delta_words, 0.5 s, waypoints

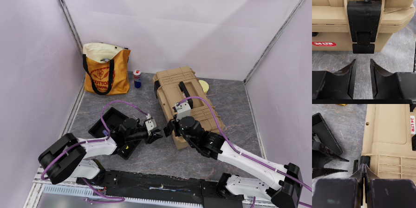R 106 727 376, -35 45 82, 92 0 39, 0. L 42 824 362, 93 24 29, 30 -2 -95, 26. Camera 953, 2 84 55, 100 -3 0

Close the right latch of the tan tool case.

R right 2 down 16 near 3 tipright 1 L right 25 down 12 away 9 tipaway 1 tipright 1 close 1
